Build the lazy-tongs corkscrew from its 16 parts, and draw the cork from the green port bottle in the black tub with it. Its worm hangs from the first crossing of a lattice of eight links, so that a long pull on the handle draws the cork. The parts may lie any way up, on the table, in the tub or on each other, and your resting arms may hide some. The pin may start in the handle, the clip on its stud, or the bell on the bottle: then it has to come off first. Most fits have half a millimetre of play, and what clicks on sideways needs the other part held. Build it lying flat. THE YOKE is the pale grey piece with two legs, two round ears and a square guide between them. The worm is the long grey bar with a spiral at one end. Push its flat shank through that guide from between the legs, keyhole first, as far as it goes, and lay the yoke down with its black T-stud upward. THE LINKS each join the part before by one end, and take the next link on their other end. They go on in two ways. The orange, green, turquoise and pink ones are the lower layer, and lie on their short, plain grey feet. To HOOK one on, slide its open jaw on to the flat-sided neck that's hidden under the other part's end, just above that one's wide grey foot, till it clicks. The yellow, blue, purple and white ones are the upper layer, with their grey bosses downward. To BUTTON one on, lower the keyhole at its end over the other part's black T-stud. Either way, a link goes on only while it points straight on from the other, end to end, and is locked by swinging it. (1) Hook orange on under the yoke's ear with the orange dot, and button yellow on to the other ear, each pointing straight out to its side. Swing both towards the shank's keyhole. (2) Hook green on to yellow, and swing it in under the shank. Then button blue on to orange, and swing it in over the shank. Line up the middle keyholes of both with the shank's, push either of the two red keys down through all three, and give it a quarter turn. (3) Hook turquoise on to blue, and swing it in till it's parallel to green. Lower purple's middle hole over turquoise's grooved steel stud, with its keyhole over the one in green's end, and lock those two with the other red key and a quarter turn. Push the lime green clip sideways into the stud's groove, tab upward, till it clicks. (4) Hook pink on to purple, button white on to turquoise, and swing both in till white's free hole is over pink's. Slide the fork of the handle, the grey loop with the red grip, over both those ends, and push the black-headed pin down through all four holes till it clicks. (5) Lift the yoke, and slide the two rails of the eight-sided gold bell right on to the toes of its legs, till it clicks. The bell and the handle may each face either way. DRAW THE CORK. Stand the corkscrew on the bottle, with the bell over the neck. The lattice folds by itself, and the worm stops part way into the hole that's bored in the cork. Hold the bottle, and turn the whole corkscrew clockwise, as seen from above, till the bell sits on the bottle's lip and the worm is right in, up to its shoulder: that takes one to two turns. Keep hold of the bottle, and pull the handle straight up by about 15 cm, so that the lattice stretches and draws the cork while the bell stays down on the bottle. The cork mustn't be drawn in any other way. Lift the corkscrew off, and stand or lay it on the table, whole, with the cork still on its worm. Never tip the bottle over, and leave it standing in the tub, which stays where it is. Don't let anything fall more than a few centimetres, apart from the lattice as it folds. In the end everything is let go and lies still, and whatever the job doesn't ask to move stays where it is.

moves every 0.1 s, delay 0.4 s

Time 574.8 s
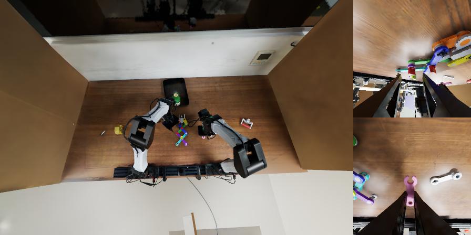C569 R542716300502600497600498504014 L494714310532587462578500563042

R481493478503483503490
R478494473503481503490
R481494478502484503490
R481494477502484504490
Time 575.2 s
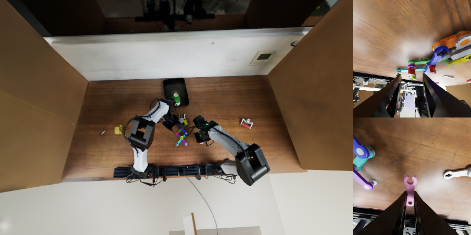C569 R537716291502600497597498523014 L494714310532587462578500563042

R480495475502483504490
R482494477502485504490
R482499483502488504490
R482503487502490504490
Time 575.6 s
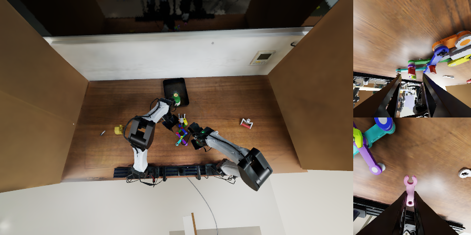C569 R532717283503600498591498541014 L494714310532587462578500563042

R484506487501490503490
R488506489500492502490
R491506494499495501490
R493506498
